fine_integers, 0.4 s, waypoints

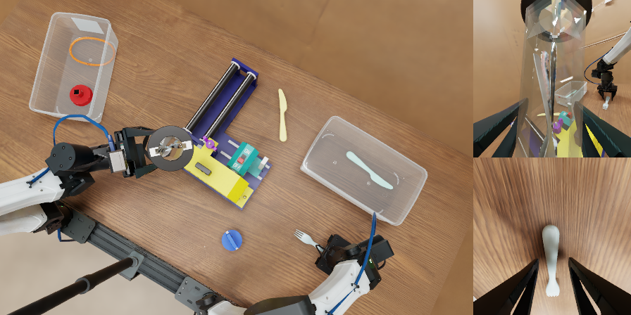R 286 -472 21, -2 2 -100, -100 7 2, 45. L 307 21 293, 59 -79 18, -74 -61 -27, 65. Camera 271 -180 959, 14 8 -99, 49 -87 0
28558,-47208,2098,21382,-22991,-436,4500,30689,2136,29255,14333,-9933,19872,6452

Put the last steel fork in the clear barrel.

28474,-46620,1211,21656,-22894,-421,4577,30705,2152,29252,14339,-9927,19874,2418
